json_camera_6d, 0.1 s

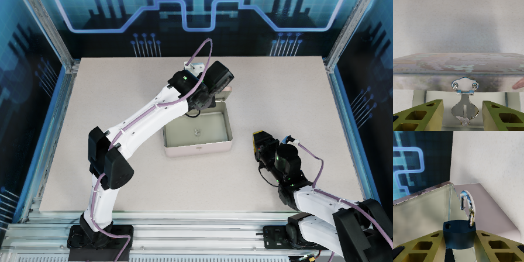R 196 22 959, -34 -61 72, 15 72 68, 23. L -5 -104 900, -8 -13 99, 99 -11 6, 34. Camera 967, -1 -50 -86
{"right": {"position": [0.196, 0.022, 0.959], "rotation": [0.930, -0.336, 0.150, 0.149, 0.716, 0.682], "gripper": 0.023}, "left": {"position": [-0.005, -0.104, 0.900], "rotation": [-0.105, -0.985, -0.134, 0.991, -0.114, 0.064], "gripper": 0.034}}

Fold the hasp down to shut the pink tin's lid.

{"right": {"position": [0.196, 0.023, 0.959], "rotation": [0.930, -0.336, 0.150, 0.149, 0.717, 0.681], "gripper": 0.000}, "left": {"position": [-0.005, -0.101, 0.904], "rotation": [-0.097, -0.988, -0.121, 0.991, -0.107, 0.075], "gripper": 0.035}}
